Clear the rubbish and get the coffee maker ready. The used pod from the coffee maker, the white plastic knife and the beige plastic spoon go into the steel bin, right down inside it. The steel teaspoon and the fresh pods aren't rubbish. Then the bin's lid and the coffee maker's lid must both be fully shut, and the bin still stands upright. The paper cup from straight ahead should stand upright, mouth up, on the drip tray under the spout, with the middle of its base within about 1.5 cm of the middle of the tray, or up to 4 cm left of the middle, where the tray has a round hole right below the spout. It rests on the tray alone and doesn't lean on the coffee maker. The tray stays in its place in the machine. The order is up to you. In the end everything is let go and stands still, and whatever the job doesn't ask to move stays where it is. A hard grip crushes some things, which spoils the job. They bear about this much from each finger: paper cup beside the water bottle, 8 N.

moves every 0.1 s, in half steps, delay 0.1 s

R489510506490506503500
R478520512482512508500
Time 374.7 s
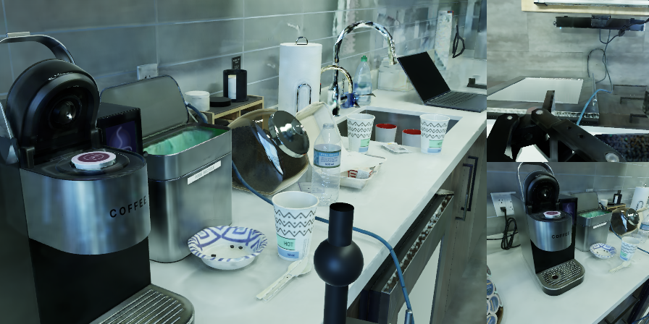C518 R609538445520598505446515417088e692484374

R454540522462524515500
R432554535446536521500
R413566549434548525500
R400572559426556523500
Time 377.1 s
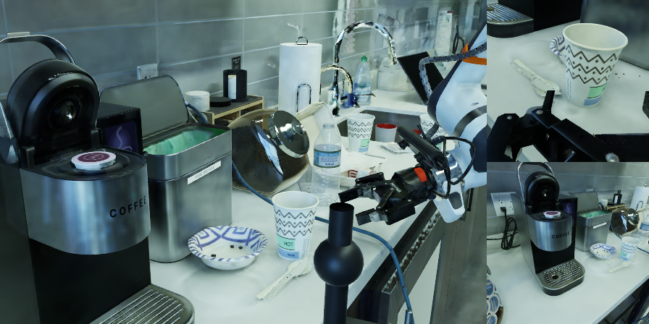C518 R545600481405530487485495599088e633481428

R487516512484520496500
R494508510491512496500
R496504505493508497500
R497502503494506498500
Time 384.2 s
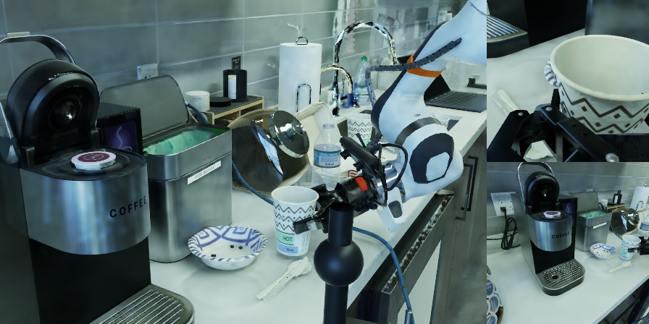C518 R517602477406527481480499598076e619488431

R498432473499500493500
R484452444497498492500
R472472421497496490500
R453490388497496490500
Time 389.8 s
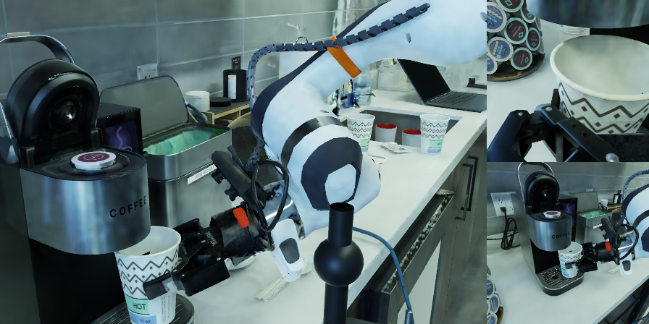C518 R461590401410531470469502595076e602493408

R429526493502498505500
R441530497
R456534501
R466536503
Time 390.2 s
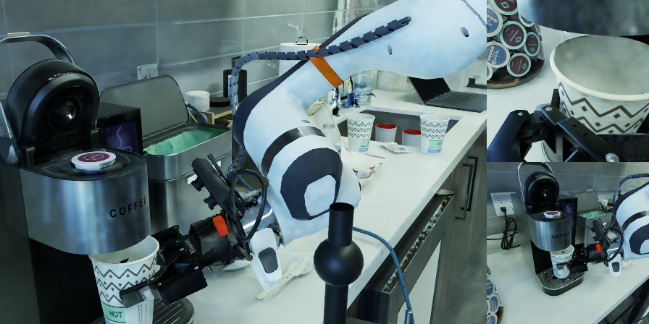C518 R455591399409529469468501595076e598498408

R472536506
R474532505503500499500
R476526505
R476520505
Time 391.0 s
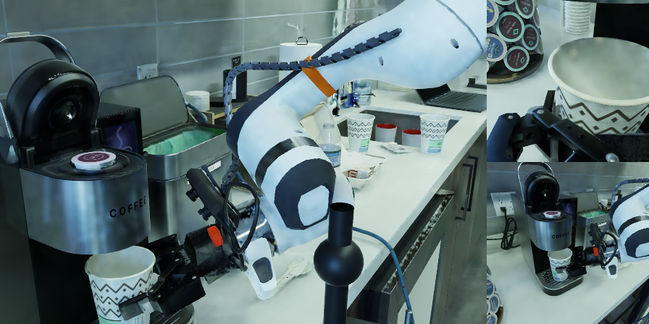C518 R454595399410530468467501595088e595500408

R482514506
R482514506
R484514507
R487512505
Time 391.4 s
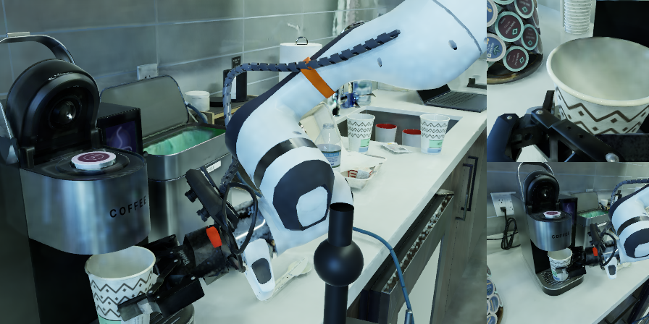C518 R453595399410529469467501595088e595500408

R491508505
R494502504
R498498504
R501496503
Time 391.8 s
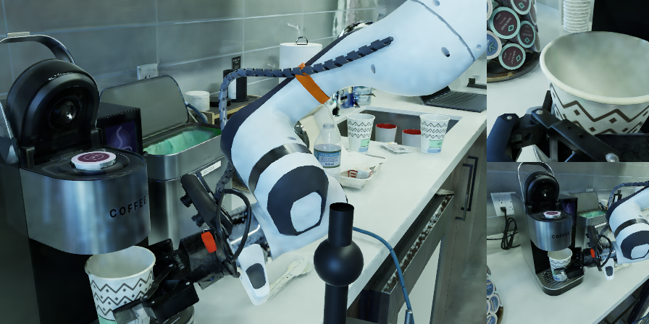C518 R451597399410529469468501595088e593503409

R502496501
R503498499
R503498499
R503498499
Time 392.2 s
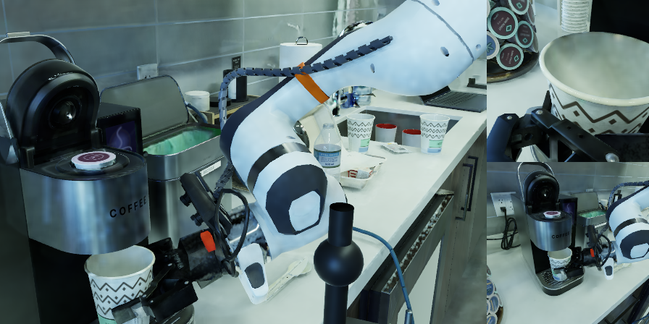C518 R451597400409529470468500595088e593503409

R503498497
R503498497
R503498497
R503498499
R504498500
R504498502
R504498502
R504498502
R504498502
R504498502
R504498502
R524498504499500497500
R545498507500502496500
R573496517499504491500
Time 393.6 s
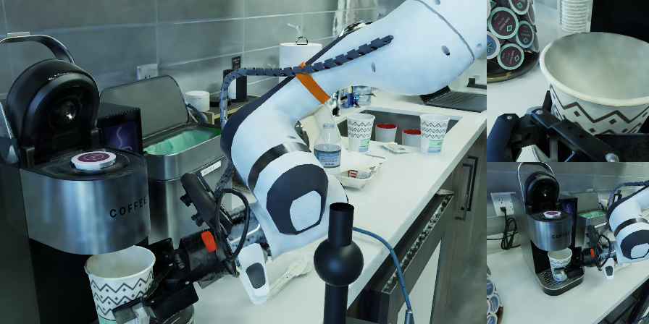C518 R452597399410530470468501595088e594502409

R593492525499504491500
R606482531503500493500
R612474533506496496500
R613452520519478508500
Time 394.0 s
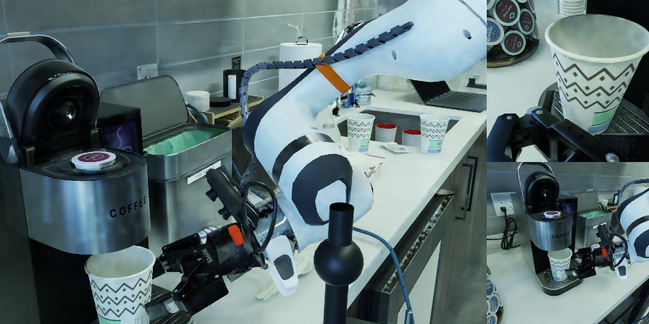C518 R463597403411535472471501596088e600495409

R614432508529458518500
R602414494541442526500
R594404487551434529500
R569400474558430528500
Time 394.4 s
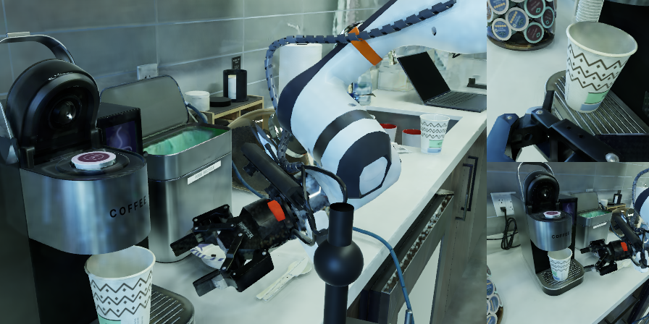C518 R476589406414534462454482587088e611486410

R547400463561428525500
R531402456564428524500
R521406455564430522500
R510410461567432521500
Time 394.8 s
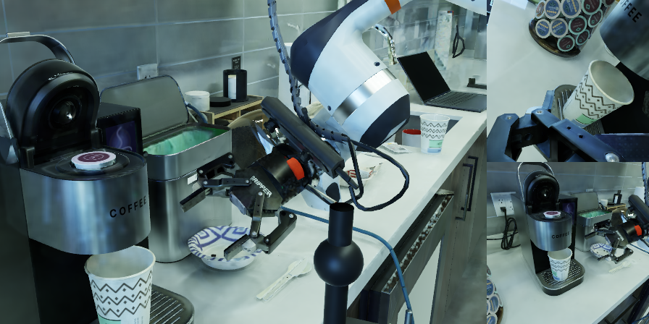C518 R483573403426539446433450555088e622480409

R500414463570432520500
R491422464573434517494
R484428465574436515494
R479434467575438513490
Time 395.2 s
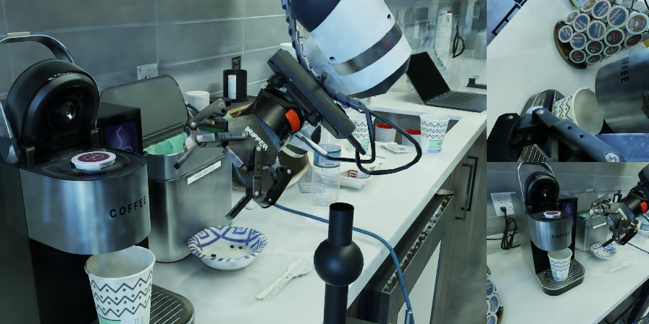C518 R483558398439554442430429509085e627478407

R473438472576442514495
R470440477577444512490
R470442479578446510494
R465450486578450510492
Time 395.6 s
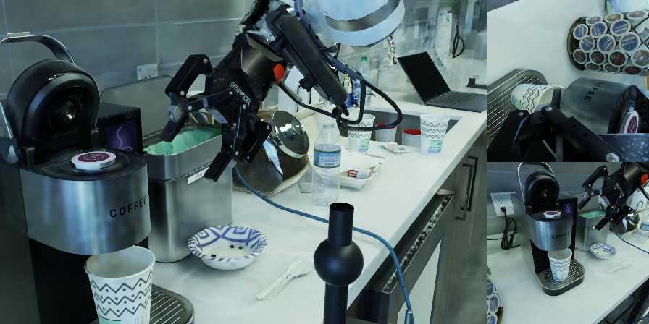C518 R480546394448570452442429459073e628477405

R461458490577454508500
R452470500576458505500
R445482508574464504500
R436490513574468504500
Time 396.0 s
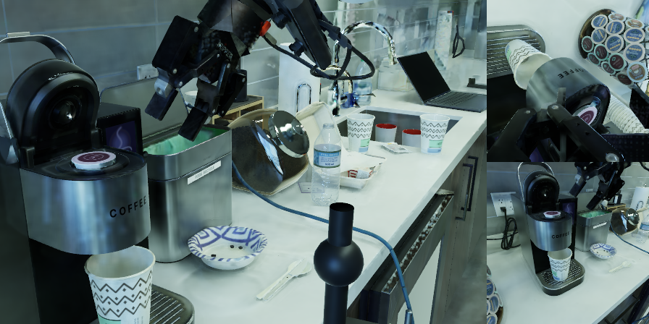C518 R476536391450582471463450422068e627477402

R432496518574472504500
R434500518568476504500
R435500521559480503500
R445504523547488502500
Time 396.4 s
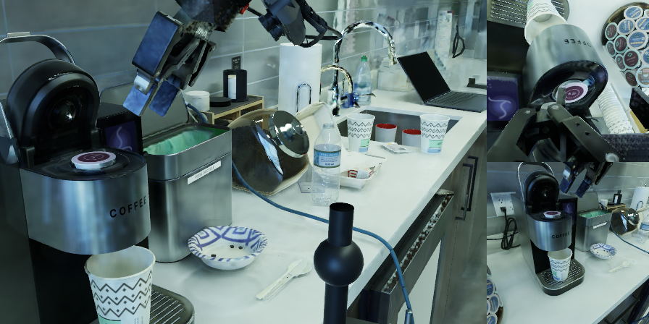C518 R470532391448585491479477405068e623479401

R453508524537492500500
R467512523525498497500
R474514522517502496500
R481516520510504496500
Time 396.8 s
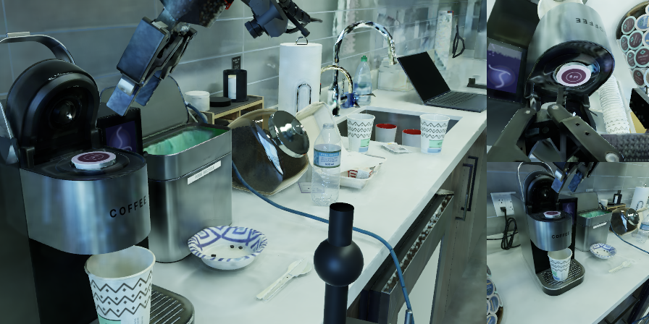C518 R465530392445584502487494401068e619481400

R483518519509504495500
R486518518509504495500
R486518518509504495500
R488518514507504494500
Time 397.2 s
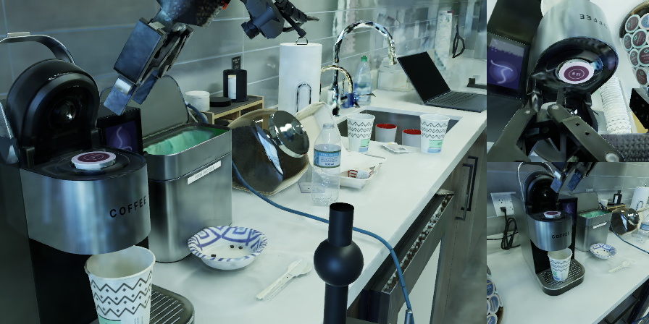C518 R464530393445583504487496401068e618481400

R493512508502504494500
R497506503
hold
R504496502
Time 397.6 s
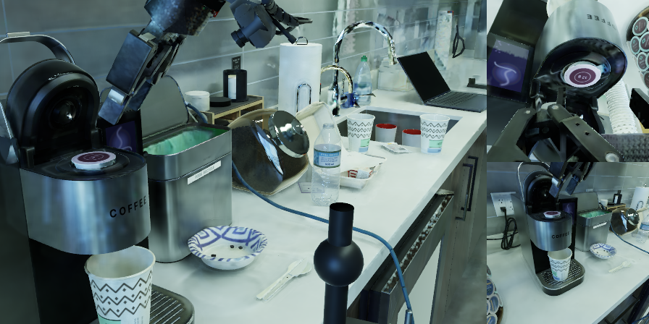C518 R462533394447585506486499401068e616483399

R504496500
R504498500
R504500500
R504502500
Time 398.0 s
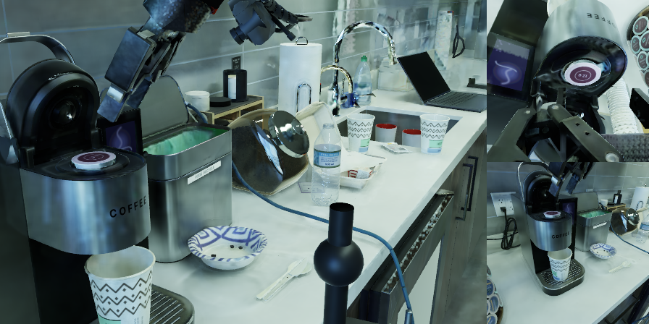C518 R462532394447585507485499401068e615483399

R504502500
R504502500
R504502500
R504502500
R504502500
R504502500
R504502500
R504502500
R504500500
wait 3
R485516505
R468534509501502498500
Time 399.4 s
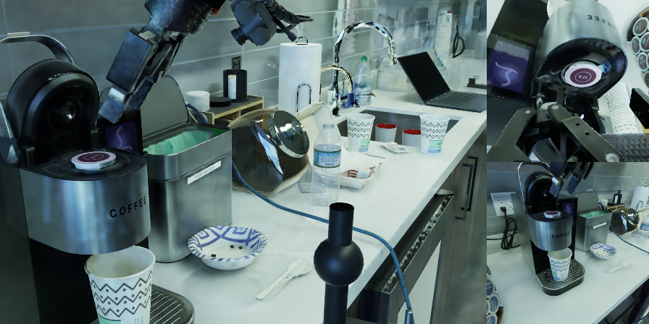C518 R462532394448585507485499401068e615483399

R448556516
R430570519501504498500
R425564519
R425554515500502500500
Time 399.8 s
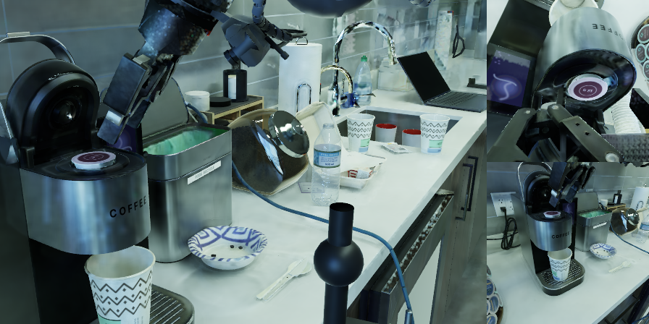C518 R460540396451587507484499401068e612485399

R437542511
R447532508
R456518506
R463506506
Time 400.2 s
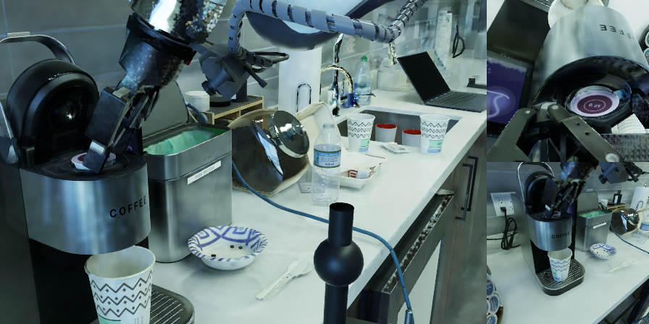C518 R456548396452588508484500401068e607489399

R465498505
R467496506
R467496506500500504460
R469498507500500504460
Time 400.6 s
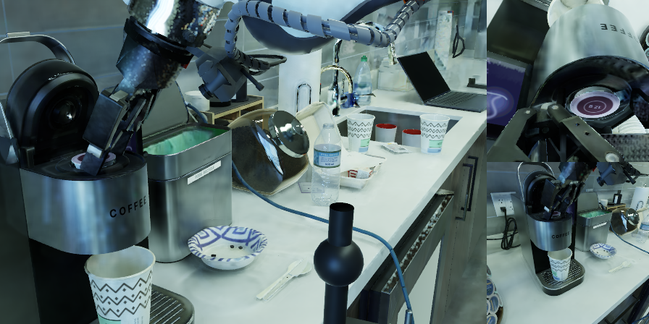C518 R455548396452588507484499401067e606490399

R472500506501500503460
R479502504501500503460
R487502501502500501460
R493502497500500500460
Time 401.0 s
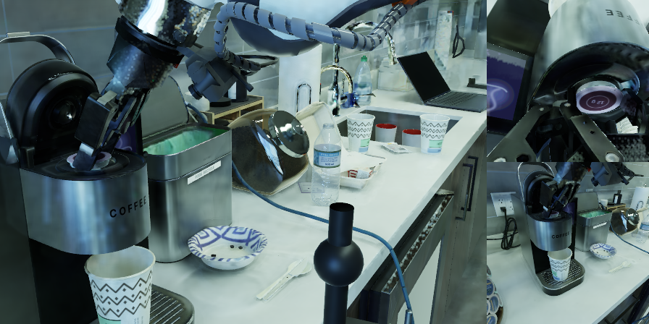C518 R452548398451587508483500401050e604491399

R495502496500500500460
R495502496
R495502496
R495502496
R495502496
R495502496
R495502496
R495502496
R495502496
R495502496
R495502496
R495502496
R495502496
R495486496
R496472494
R496458494
R498444495
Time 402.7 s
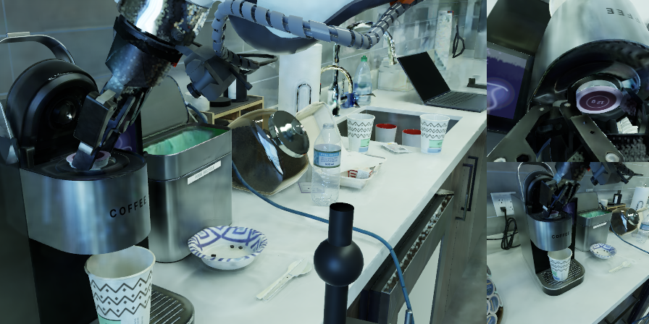C518 R452547398451587508483500401050e603492399

R505436493
R515434491
R546444489
R577454486
